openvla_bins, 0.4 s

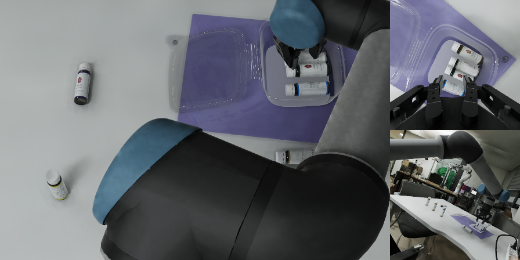R 192 -133 1135, -1 48 88, 88 -42 24, 39. Camera 1007, 0 -48 -88

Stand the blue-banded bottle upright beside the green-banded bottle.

131 135 115 128 77 35 117
